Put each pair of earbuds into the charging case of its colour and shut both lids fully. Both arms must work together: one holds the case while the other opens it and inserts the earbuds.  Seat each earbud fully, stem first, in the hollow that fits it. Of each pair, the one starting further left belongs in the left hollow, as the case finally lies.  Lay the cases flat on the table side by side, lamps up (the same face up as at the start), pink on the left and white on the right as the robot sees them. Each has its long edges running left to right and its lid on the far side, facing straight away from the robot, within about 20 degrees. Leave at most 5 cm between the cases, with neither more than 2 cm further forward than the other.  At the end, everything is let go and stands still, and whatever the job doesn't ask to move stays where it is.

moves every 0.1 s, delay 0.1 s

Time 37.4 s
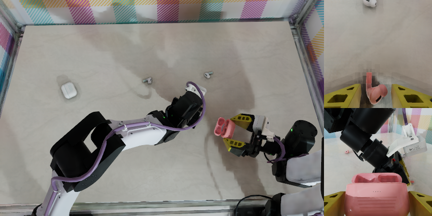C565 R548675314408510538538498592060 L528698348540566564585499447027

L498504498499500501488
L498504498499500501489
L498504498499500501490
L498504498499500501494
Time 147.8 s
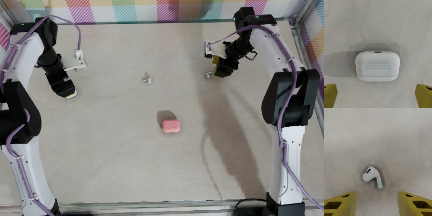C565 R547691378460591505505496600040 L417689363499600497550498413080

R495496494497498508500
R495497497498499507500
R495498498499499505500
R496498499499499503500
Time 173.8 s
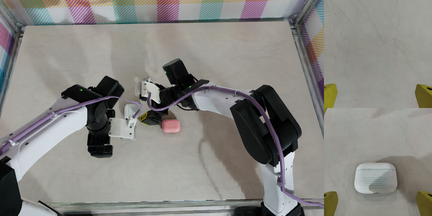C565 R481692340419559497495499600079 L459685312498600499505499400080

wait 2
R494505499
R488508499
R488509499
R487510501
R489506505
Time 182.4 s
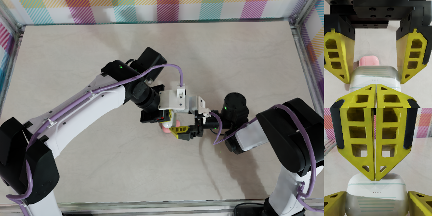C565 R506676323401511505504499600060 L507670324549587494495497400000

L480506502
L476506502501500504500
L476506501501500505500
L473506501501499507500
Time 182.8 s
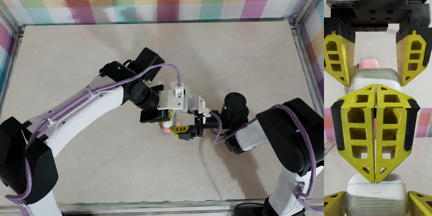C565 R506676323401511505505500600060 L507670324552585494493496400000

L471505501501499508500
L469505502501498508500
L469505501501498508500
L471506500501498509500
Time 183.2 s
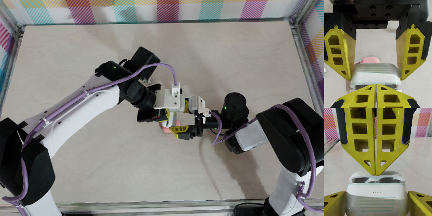C565 R506676323401511505505500600060 L506670325554584494493497400000

R500498499 L476506499501499509500
L480505498501500508500
R500498499 L482504498501500508500
R500498499 L483504498501500508500
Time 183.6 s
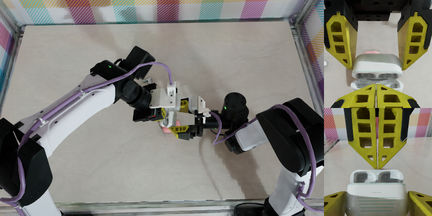C565 R506676323401511506506500600060 L503670325553584494494497400000

L483504498501500507500
L486503498501500506500
L491500498501500504500
L497495499
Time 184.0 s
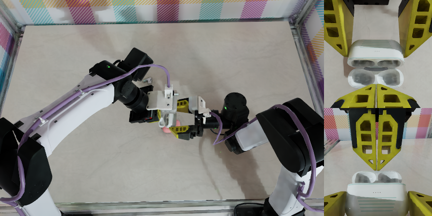C565 R506675323401510505505498600060 L498673325547588494495496400000

R500504500 L501492501
R500505500497500499490 L503492502502500497500
R500505500497500499490 L504492502502500497500
R500505500 L504494502
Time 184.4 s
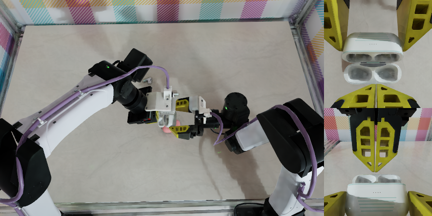C565 R506674323401509505504496600060 L497672324546589494495496400000

R500505500 L503496502
R500505500 L503498502
R500505500 L503498502
R500504500 L503498502
R500504500 L503498501
R500504500 L502498501
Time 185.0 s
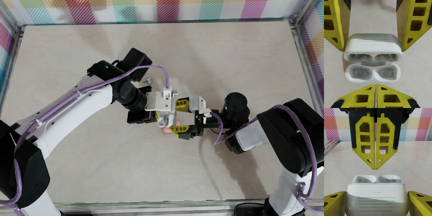C565 R506675323401509505504497600060 L497672324546589494495497400000

R500503501 L502498501
R500502501 L502498501
R500502500 L502498501
R500502500 L502498501
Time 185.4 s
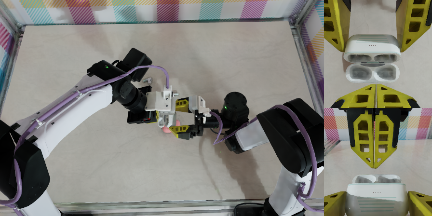C565 R506675323401510505504498600060 L497672324546589494495496400000

L502499501
R501502500 L502499501
L488492504500500498500
L475486507499499496500
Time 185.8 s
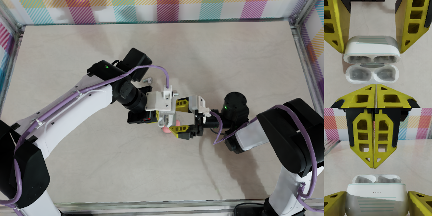C565 R506675323401510505504498600060 L498672324547588494494496400000

L475498516499498490540
L482513520498498485540
L493522511496501487524
L508528515497503488500
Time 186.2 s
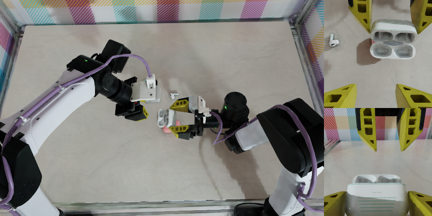C565 R506675323401510505504498600060 L490669330555584498500498400039

L518530523498505489500
L521539530497505490500
L515532524497503493500
L516525527499502493500
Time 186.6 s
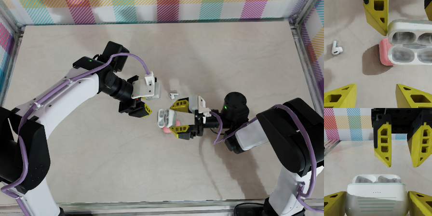C565 R506675323401510505504499600060 L493675336564577495497496400039

L519522529500503493500
L522526533500504493500
L515529524498503495500
L511529518497502496500
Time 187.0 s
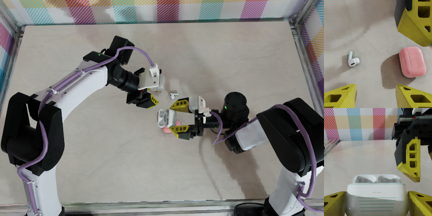C565 R506675323401510505504499600060 L498680346570571496495499400039

L510525516497502497500
L511523517498502497500
L509524514497502498500
L506525510496502498500
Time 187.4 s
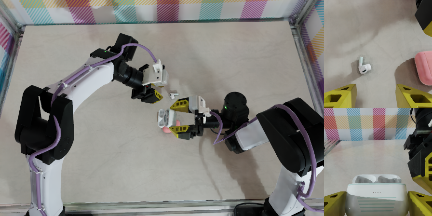C565 R506675323401510505504499600060 L501683352573569495494500400039

L505524508496502499500
L504524506496502499500
L503524505496501500500
L503525504496501500500
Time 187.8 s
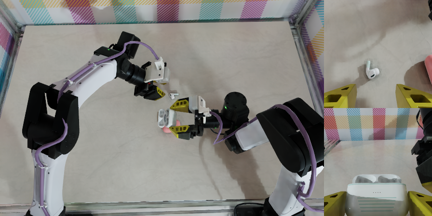C565 R506675323401510505504499600060 L503684355574567495492501400039

L503525505496501500500
L502524504496501500500
L501523502496501500500
L500521500496501501500
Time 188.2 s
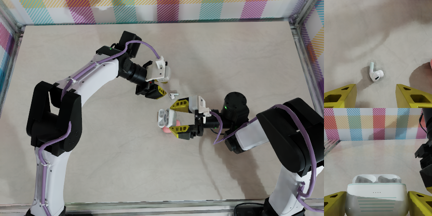C565 R506675323401510505504499600060 L504685357575566494492501400039

L500521499496501501500
L499521500496501501500
L499522499495501501500
L499520498496500501500
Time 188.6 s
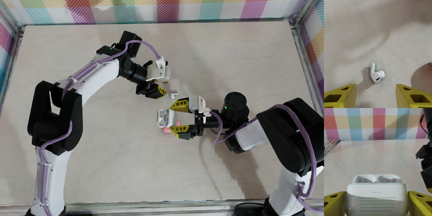C565 R506675323401510505504499600060 L505687357575566494491500400039

L498512497497500501500
L499503498
L500502498
L500501498
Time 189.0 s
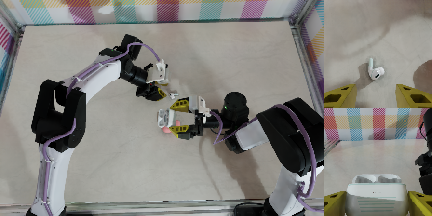C565 R506675323401510505504499600060 L504690357575566492491498400039

L499502498
L499502498
L500502498
L500502498
L499502498
L499501498
L500501499
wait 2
L506505501500503500500
L511510502500506500500
L512511502500507500500
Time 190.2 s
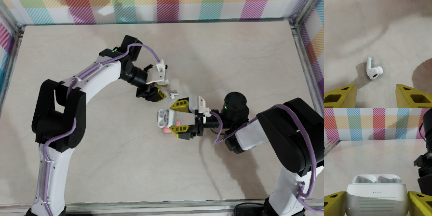C565 R506675323401510505504499600060 L504692357575566491491497400039

L511511500500505500500
L510508495499504501500
L511505494499503500500
L512506495
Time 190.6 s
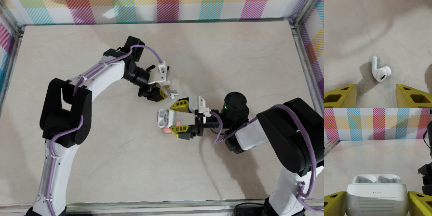C565 R506675323401510505504499600060 L506696359574566489488498401039

L511504496
L511505498
L511505498
L511506498
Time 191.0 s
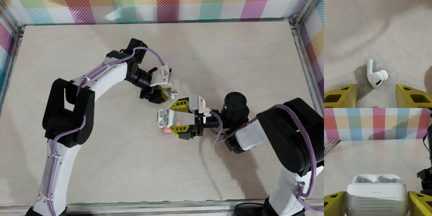C565 R506675323401510505504499600060 L507698357574566487486497401039

L511504499
L509503499
L508502500
L507501500
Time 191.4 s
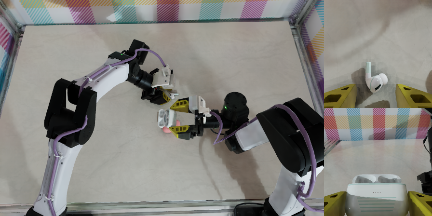C565 R506675323401510505504499600060 L508698357574566487485497401039

L507502499
L507501499
L506501500
L504499501
L502498502
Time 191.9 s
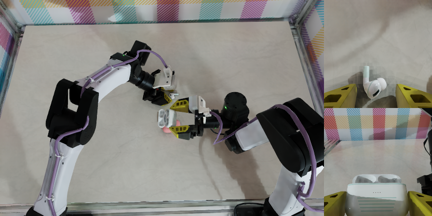C565 R506675323401510505504499600060 L510699356574566486485497401039

L500498502
L500499502
L500499502
hold
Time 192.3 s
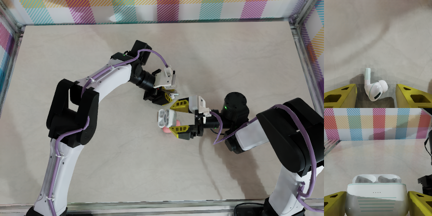C565 R506675323401510505504499600060 L510699357574566487485497401039

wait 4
L500500500
hold
hold
L500500500500500501494
L500500500500500501494
L500500500500500501488
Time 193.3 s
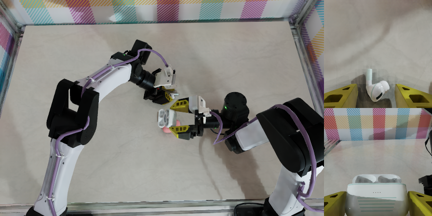C565 R506675323401510505504499600060 L510699357574566487485497401036

L500502499500500501488
L500502499500500501488
L499502499500500501488
L499502498500500501488
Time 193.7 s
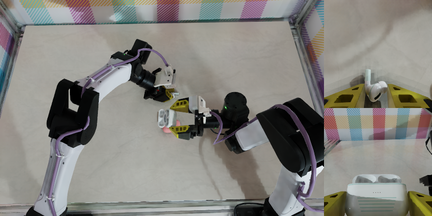C565 R506675323401510505504499600060 L510698357574566487485497401021

L499502499500500501489
L499502499500500501494
L499502499500500501494
L499502499500500500494
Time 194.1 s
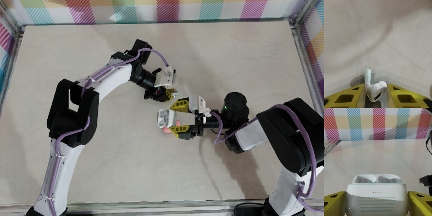C565 R506675323401510505504499600060 L511698357574566487485497401021

L499502499500500500504
L499502499
L499502499
L499502499
L499502499
L499502499
L499502499
L499502499
L499502499
L499502499500500501514
L499502498499500501508
L499501499
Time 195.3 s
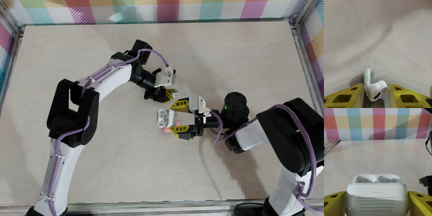C565 R506675323401510505504499600060 L510699357574566487485497401028

L500498501
L500498501
L500498501
L501498501
L501499501
L502500501
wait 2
L501500501501500500494
L502500501501500500494
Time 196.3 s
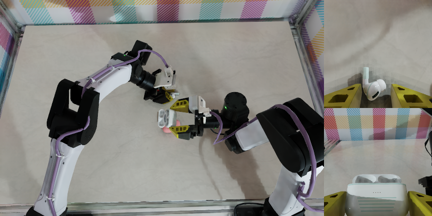C565 R506675323401510505504499600060 L510699357574566487485497401028

L502500501501500500488
L501500501500500500488
L501500501500500500488
L501500501500500500494
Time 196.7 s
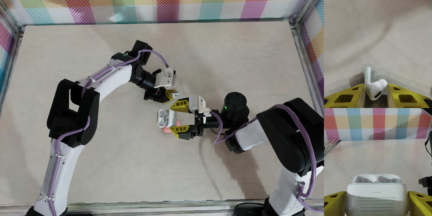C565 R506675323401510505504499600060 L510699357574566487485497401022

L500500500500500500494
L500500500500500500494
L500500500500500500504
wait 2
L499494500
L498488500
L491478498
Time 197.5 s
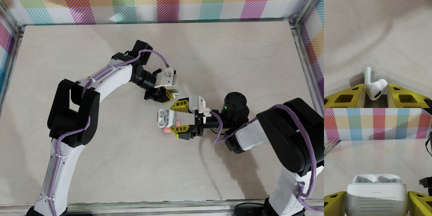C565 R506675323401510505504499600060 L511699357574566487485498401022

L485469497
L479456495
L475442492501499500500
L474427486502497504500
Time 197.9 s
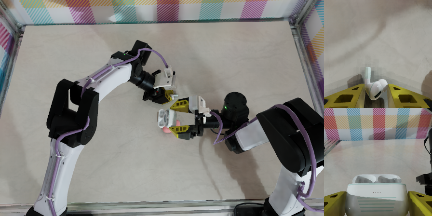C565 R506675323401510505504499600060 L509698355572567484485493401022

L474419477502495508500
L474424463501494513500
L471434454498492517500
L471446445496490521500
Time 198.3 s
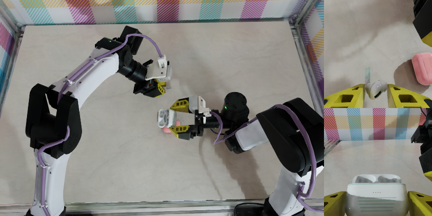C565 R506675323401510505504499600060 L502678351567573490490496401022

L470453442496490523500
L469470445497490523500
L469482452499490520500
L471493462499491517500
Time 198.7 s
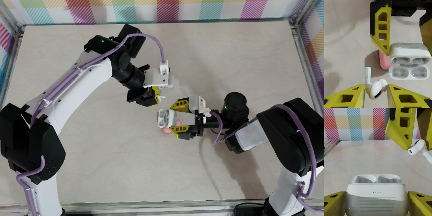C565 R506675323401510505504499600060 L497666335552585492497492400022

L478495477500493511500
L485492489501495506500
L489490494502496502500
L491488494502497500500
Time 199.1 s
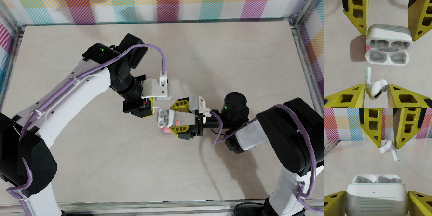C565 R506675323401510505504499600060 L493667329542590492503490401022

L498492493502499500500
L504493493503501499500
L509495495504502498500
L508496496503502498500
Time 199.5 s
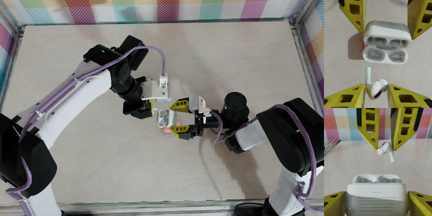C565 R506675323401510505504499600060 L493668328540591491503489401022

L507497499504501498500
L507498502504501498500
L508500502504501497500
L509501502503501497500
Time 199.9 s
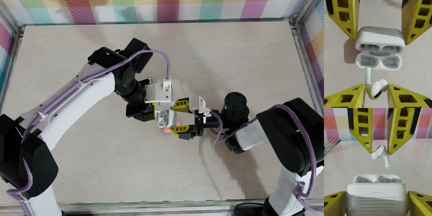C565 R506675323401510505504499600060 L495668326540591491501489401022

L509503502503501498500
L510503503503501498500
L508503503502501498500
L506503504
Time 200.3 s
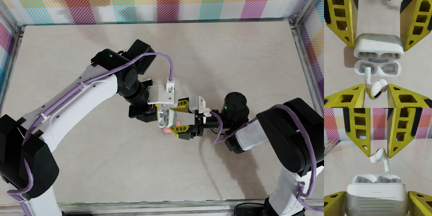C565 R506675323401510505504499600060 L497669326540591491499491400022

L504503504
L503503505
L503503505
L503503504
L503503504
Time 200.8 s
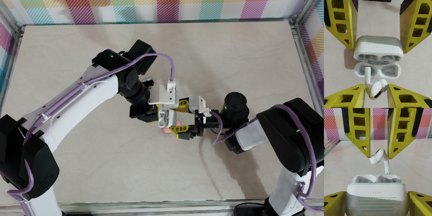C565 R506675323401510505504499600060 L498669326541591492499491400022

L502502502
L501502501
L500502500
L500502499
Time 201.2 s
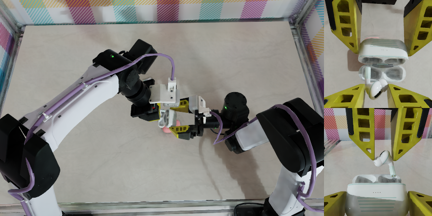C565 R506675323401510505504499600060 L499669327541591493499493400022

L499502499
hold
hold
hold
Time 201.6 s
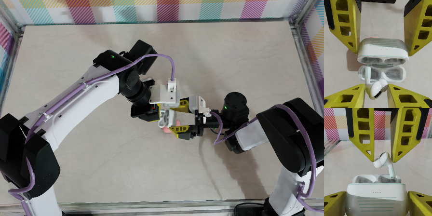C565 R506675323401510505504499600060 L499670327541591493499493400022

hold
L502501500
L505502500501501499500
L505502500
L507503500
L509503500501502499500
L509502500
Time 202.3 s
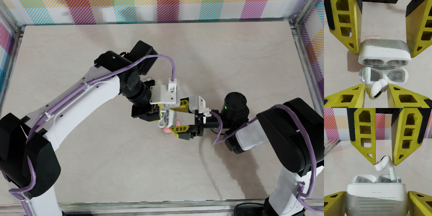C565 R506675323401510505504499600060 L499670327542591493499493400022

L507501500
L505498500
L504496500
L504496500
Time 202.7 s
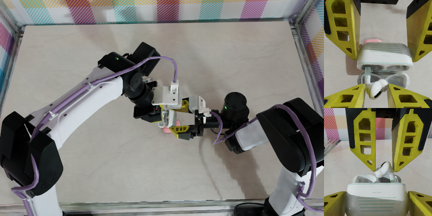C565 R506675323401510505504499600060 L500672327541591492498492400022

L504496500
L503496500
L503496501
L502497502
L502496502
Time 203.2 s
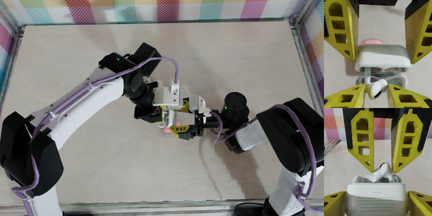C565 R506675323401510505504499600060 L501672327541591492498493400022

L501497502
L501497502
L501497501
L501497501
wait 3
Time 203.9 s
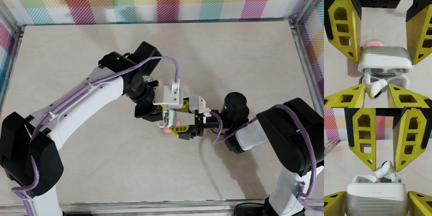C565 R506675323401510505504499600060 L501671327542591493498494400022

hold
L501500502501500499500
L502500504
L502501504
L502501503
L504502502501501499500
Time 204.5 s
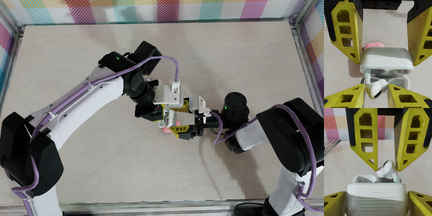C565 R506675323401510505504499600060 L502671328542590494497494400022

L507503501502502499500
L507503501
L509504501502502498500
L510505502502502498500
L510505501502502498500
L509505501502502498500
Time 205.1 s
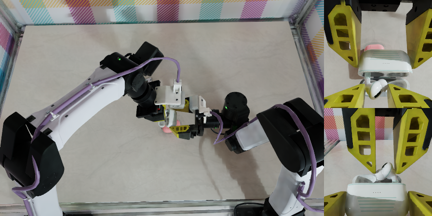C565 R506675323401510505505499600060 L503671328543590494497495400022

R498500499 L508504501
L508504501
L508504501
L508504501
L507504500
L506504500
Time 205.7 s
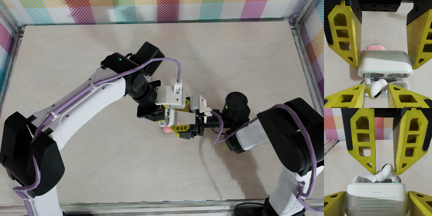C565 R507675324401510506505499600060 L503671328543590495496496400022

R498500499 L506504499
R498500498 L505503499
R498500498 L505503498
R498500499 L499500497
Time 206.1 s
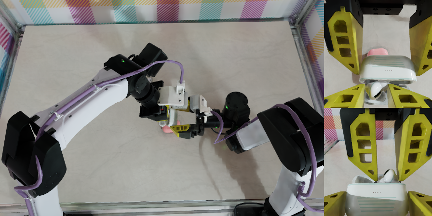C565 R507675324401510506506499600060 L505672329543590496495498400022

L497499497
L498499497
L498498497498500500514
L498498497498500500507
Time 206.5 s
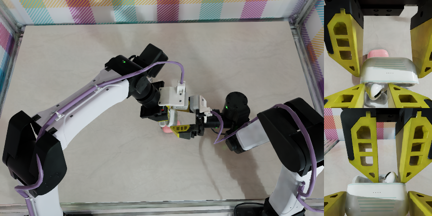C565 R507676324401510505505499600060 L505673329543590496495498400023

L498498497
L498498497
L498498498
L498498498
